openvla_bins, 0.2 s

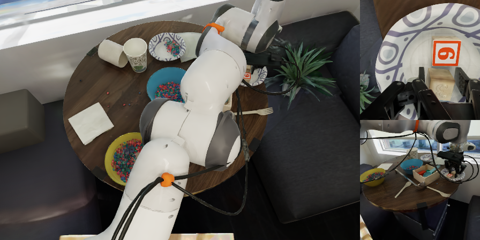R 257 -193 1043, 0 45 89, -100 -9 4, 46. Camera 861, 0 -45 -89

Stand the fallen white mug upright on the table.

128 128 128 128 128 128 133
